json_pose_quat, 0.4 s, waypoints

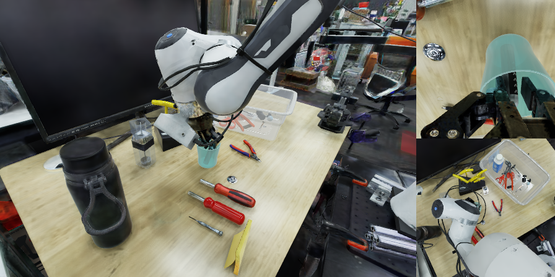R 560 128 63, -8 -37 -93, 98 -21 0, 25. Camera 293 569 434, 44 -71 -55, -83 -55 5
{"arm": {"position": [0.560, 0.128, 0.063], "rotation": [0.119, 0.764, 0.617, -0.150], "gripper": 0.025}}

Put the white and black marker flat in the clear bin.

{"arm": {"position": [0.560, 0.127, 0.067], "rotation": [0.119, 0.763, 0.617, -0.150], "gripper": 0.000}}
